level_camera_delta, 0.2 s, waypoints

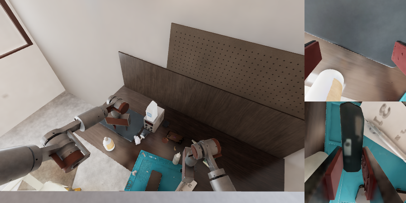R 191 895 233, 0 100 0, -17 0 -99, 19. L -210 897 512, 0 100 1, 99 0 -12, 78. Base. Camera 981, 1 76 64, 100 -1 0

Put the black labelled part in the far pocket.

R496503496499499500488 L500500500500500500499 B500500500
